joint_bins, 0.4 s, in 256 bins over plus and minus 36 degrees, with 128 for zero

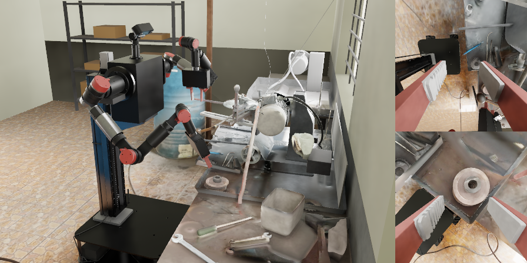R joints 140 -79 -109 -91 36 110 -10, 450 -198 132, 31 26 -91, 64 -77 0, 58. L joints -159 -111 144 -103 -78 141 160, 285 121 343, 0 11 -99, 100 -4 0, 45. Camera 944 -1679 853, -32 88 -34, 94 34 0

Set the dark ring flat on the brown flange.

done
